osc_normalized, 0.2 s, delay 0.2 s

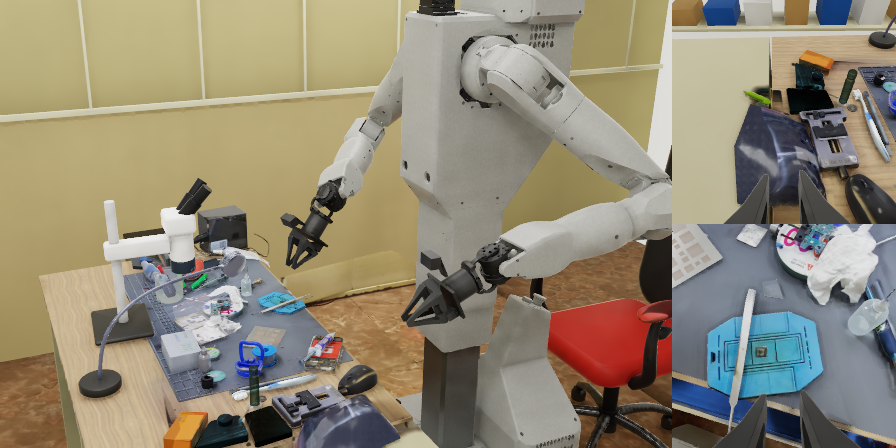R 429 -135 97, 63 21 -74, 32 -95 1, 20. L 400 479 215, 91 0 -42, -1 -100 0, 18. Camera 1054 1679 908, -36 -87 -34, -92 38 0

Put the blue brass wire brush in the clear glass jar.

[0.059, -0.165, 0.003, 0.008, -0.009, 0.066, 0.54, -0.001, 0.000, 0.000, 0.000, 0.000, 0.000, 0.61]
